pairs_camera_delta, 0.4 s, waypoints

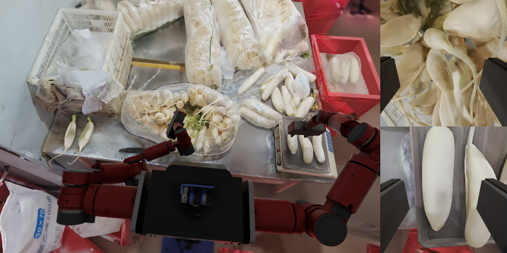R 587 43 1224, 11 31 94, 99 5 -13, 58. L -96 -40 1296, -20 -25 95, -41 90 15, 68. Camera 1317, 1 -46 -89

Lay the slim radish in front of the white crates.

R: position x=+0 y=+0 z=+0 rotation rx=+0.1 ry=+0.0 rz=+0.0 grip=-1 | L: position x=+25 y=+3 z=+21 rotation rx=+6.7 ry=-7.0 rz=+18.4 grip=-1
